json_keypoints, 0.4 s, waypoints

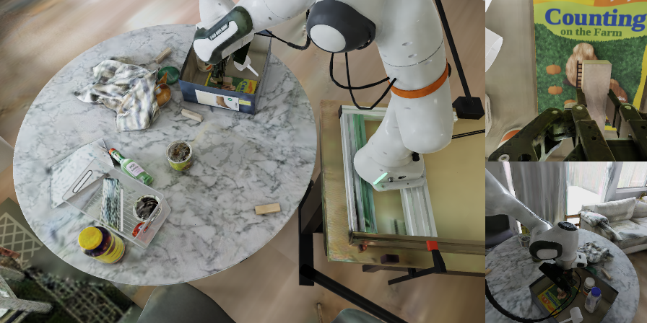R 524 -295 61, -2 3 -100, 15 99 2, 25. Camera 395 498 992, 3 -45 -89, -100 -7 0
{"arm": {"points": [526.5, -298.5, 180.6, 521.0, -317.3, 60.1, 527.9, -273.2, 61.2]}}

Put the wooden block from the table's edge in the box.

{"arm": {"points": [531.8, -304.2, 154.7, 529.8, -314.1, 34.7, 532.9, -294.3, 34.7]}}
